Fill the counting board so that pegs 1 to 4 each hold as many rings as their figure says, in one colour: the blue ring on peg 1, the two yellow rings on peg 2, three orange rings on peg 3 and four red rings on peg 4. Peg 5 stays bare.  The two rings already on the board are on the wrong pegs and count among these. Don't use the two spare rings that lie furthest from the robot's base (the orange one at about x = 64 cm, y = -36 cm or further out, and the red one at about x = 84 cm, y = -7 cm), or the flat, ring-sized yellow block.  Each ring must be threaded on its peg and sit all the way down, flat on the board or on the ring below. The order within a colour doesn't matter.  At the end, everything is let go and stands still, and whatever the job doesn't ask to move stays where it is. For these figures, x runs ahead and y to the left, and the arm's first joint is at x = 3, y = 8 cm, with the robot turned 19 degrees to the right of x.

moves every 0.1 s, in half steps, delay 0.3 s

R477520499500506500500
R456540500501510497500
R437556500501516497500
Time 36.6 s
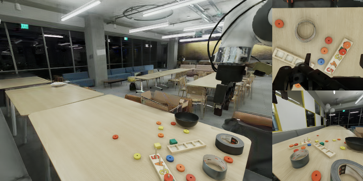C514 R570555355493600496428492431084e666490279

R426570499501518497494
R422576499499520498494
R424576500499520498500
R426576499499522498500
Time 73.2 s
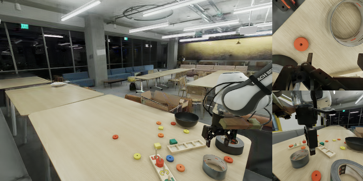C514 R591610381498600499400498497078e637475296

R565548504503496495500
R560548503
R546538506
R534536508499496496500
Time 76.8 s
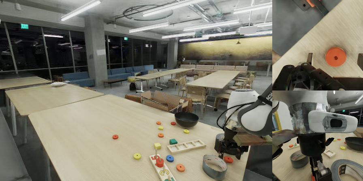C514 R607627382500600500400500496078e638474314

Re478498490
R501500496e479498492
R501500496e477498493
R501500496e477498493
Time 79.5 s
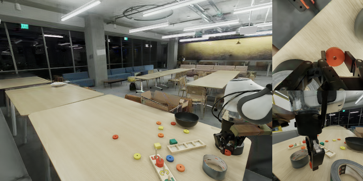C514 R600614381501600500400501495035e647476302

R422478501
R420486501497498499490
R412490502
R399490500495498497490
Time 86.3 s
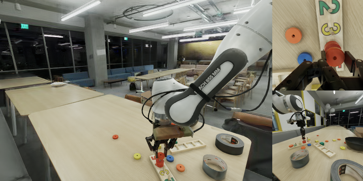C514 R523613373501600500401501484035e606478326

R494504502
R496506501
R496508501
R498512501
R496514501
R498520501
R497524503
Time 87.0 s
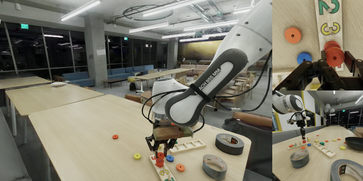C514 R523613374500600500401500484035e606478326

R499522503
R499526503
R497526505
R497526505
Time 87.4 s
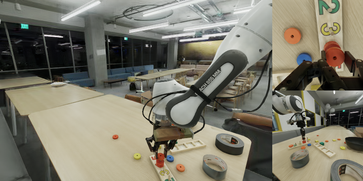C514 R523614373500600500401500484035e606478327

R497528505
R496528506
R496526508
R496528508
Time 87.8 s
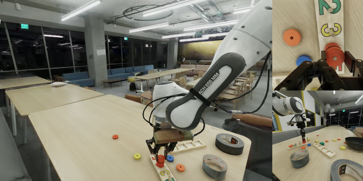C514 R523616373500600500401500484035e605479327

R496528508
R498532507
R498536507
R500542506
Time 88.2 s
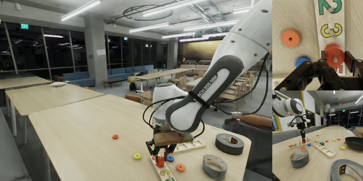C514 R523618373500600500401500484035e603479328

R500500500500500500490
hold
hold
hold
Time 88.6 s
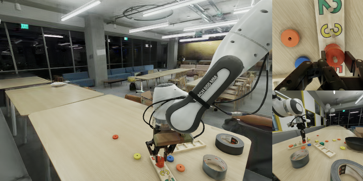C514 R523618373499600500401500484035e603479328

R500500500500500500517
R500500500500500500517
R500500500500500500517
R500500500500500500510
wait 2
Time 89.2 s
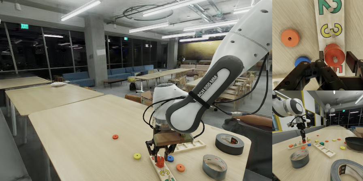C514 R523618373499600500401499484046e603479328

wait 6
R500478500
R500456500
R510438524496488499500
R523426545491478497500
R534432571487468494510
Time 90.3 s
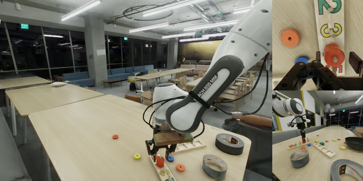C514 R522618373499600501401499484052e604479328

R537442587487466492510
R530462572489472493508
R526476572489472491500
R526482573487468492500
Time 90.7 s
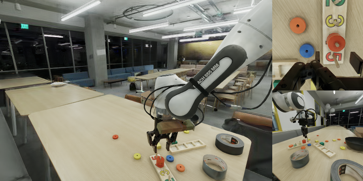C514 R525609379499600498403498474059e609478327

R519490563487472492500
R521492575487472492500
R523496583486470490500
R518498572488474489500
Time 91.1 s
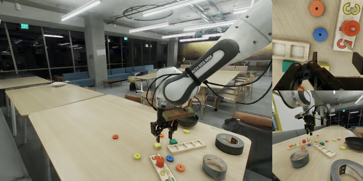C514 R529604388501600495407499462063e610477328

R520500580488472489500
R522500585488470489500
R520502573488474489500
R523502583490472489500
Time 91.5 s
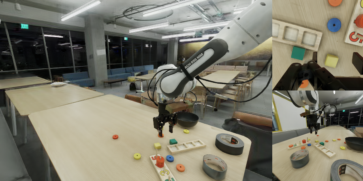C514 R534602400504599490414499449063e608479333

R528502590489468487500
R524502578492472488500
R529504587491472486500
R533506594491468484500
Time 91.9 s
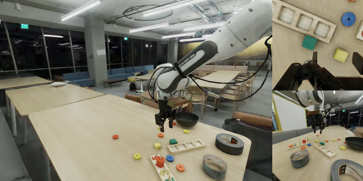C514 R537602409508599487421498438063e605482338

R530504583492472484500
R532506590494470483500
R534508596494468481500
R530506585494472483500
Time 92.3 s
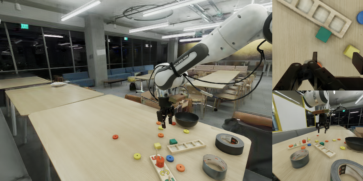C514 R541602419512598484430497429063e601485344

R535508592494472483500
R539510599494468481500
R535508585494472483500
R535510592496472482500
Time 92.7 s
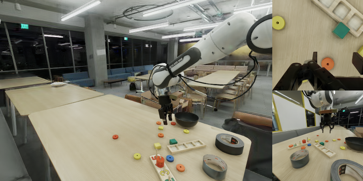C514 R544602430518597484440497420063e598490350

R538512597496470480500
R534510584496474482500
R536512589496472480500
R538514597496468480500
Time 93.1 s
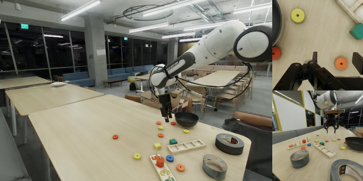C514 R549603440523596485451498413063e595496357

R535512585498472482500
R537516591498472482500
R538518589498472480500
R535516581498474482500
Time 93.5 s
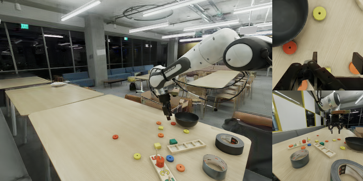C514 R553605451530595487464498407063e593502363

R533520575498476482500
R530520566501478483500
R528518558501480483500
R525516551501484483500
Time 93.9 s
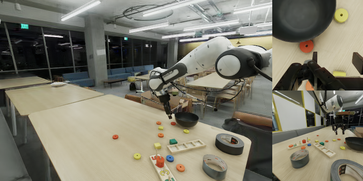C514 R557608461535593490476498403063e591510368

R523512545499486485500
R521508539499488485500
R520504534500490487500
R520506527503494489500
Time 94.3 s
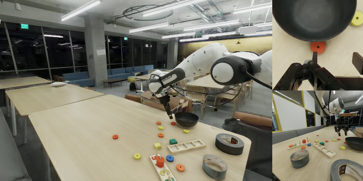C514 R559611467539592493484499401063e590515371

R520508521503496489500
R521512518501496489500
R518512517501496489500
R516508518503496491500
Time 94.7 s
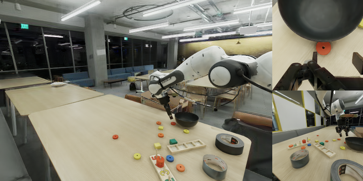C514 R560613469540591494488499401063e590518373

R515504518503498491500
R515500518503498491500
R513500519503498491500
R513500519503498491500
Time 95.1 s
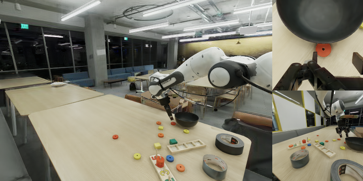C514 R561614469541591493488498401063e590518373

R511500515504498492500
R507500508502498493500
R503498503
hold
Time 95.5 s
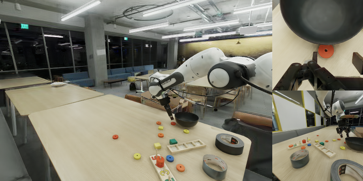C514 R562614470542591494488499401063e589519373

R499496498
R499498496
hold
hold
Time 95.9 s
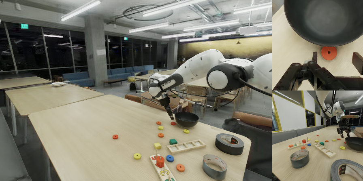C514 R563614472544590495489500401063e589521374

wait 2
R506518500
R509534503
R510544505
R509546508
R508540510
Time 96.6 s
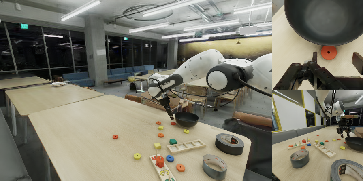C514 R563615472545589495489500401063e588521374

R504534511502500506500
R502528512504500505500
R502526512504500507500
R501526510504500507500
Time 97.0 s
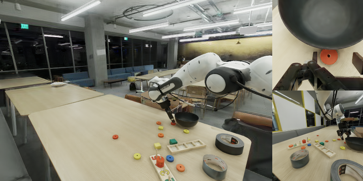C514 R564620471547588494489499401063e588523375

R503528509504500507500
R503524508504500507500
R502520506504500505500
R500514506504500505500
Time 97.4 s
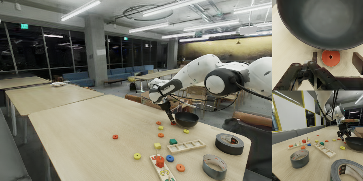C514 R565623471547588494489499401063e588525375

R497510505504500505500
R498508507504500505500
R498508507504500505500
R499508504
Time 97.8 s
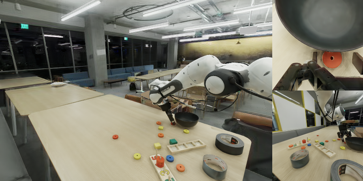C514 R566625472547588494489499401063e588525376

R500506500
hold
R496498495
R496494495
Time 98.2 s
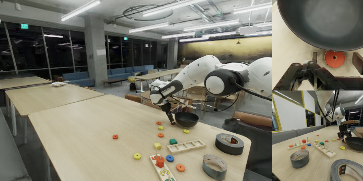C514 R566625473546589495490500401063e588525376

R496494495
R499494496
R501496497
hold
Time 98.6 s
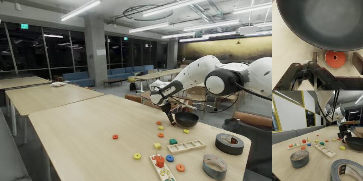C514 R566626473545589496490500401063e588525376

hold
hold
hold
hold
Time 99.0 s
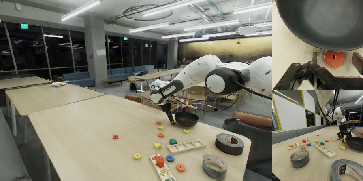C514 R565626473544589495489500401063e589524376

hold
R500500500500500500460
R500500500500500500460
R500500500500500500460
R500500500500500500460
R500500500500500500460
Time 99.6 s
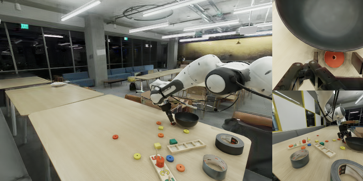C514 R566626472545589495489500401060e589524376

R500500500500500500465
R500500500500500500465
R500500500500500500465
hold
